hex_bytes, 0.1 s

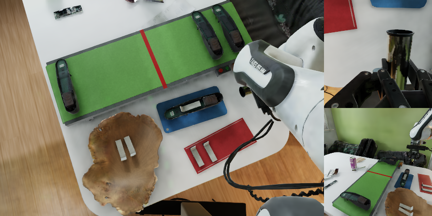R 317 756 256, -3 100 0, -31 -1 95, 33. Camera 854, 1 97 24, 100 -1 0

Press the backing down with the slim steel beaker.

8017F88938097FF80DFFF
